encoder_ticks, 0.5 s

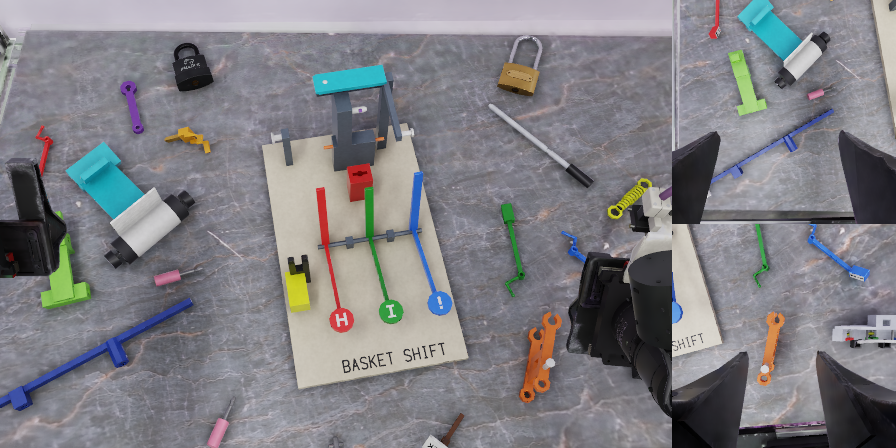R joints 21 46 52 -53 18 20, 215 -263 211, 72 -5 -69, -8 -100 -2, 50. L joints 5 60 77 -58 4 4, 266 321 310, 76 0 -65, 0 -100 0, 88. Camera 5 6 868, 42 1 -91, 0 -100 -1
2289,2575,2636,1449,2254,2273,50,2107,2727,2929,1389,2089,2089,88

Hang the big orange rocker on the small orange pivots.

2461,2583,2519,1471,2433,2515,44,2107,2727,2929,1389,2089,2089,88
